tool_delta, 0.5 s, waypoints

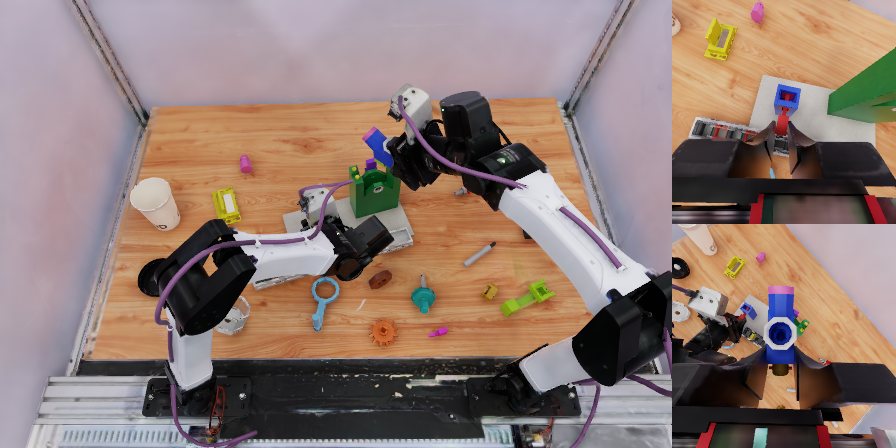R 92 683 534, -59 54 60, 66 -9 74, 34. L -69 881 502, -38 47 79, 88 -7 46, 18. Camera 955, -3 86 51, 100 4 0

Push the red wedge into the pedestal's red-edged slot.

R500500500500500500466 L496498498500500501515
